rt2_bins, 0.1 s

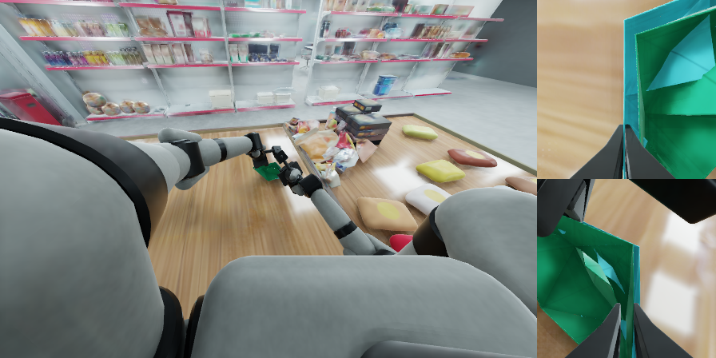R 596 -18 79, 81 31 -50, 51 -79 33, 10. L 656 79 60, 39 -15 -91, -91 -25 -34, 1. Base. Camera 66 59 563, 70 -2 -72, -1 -100 2

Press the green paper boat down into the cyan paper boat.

0 128 129 134 129 127 128 223 128 128 128 128 128 128 252 128 128 128
